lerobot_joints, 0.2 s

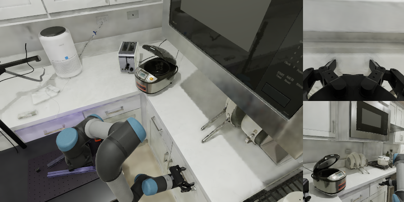R joints -243 -34 113 -214 -38 -38, 568 -387 -119, 90 -2 -43, -3 -100 0, 85. Camera 204 -655 927, 29 63 -72, 91 -42 0
{"j1.pos": -242.9, "j2.pos": -33.9, "j3.pos": 113.2, "j4.pos": -214.3, "j5.pos": -37.5, "j6.pos": -38.2, "grip.pos": 100}

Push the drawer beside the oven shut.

{"j1.pos": -242.5, "j2.pos": -32.8, "j3.pos": 112.1, "j4.pos": -214.7, "j5.pos": -37.9, "j6.pos": -37.8, "grip.pos": 100}
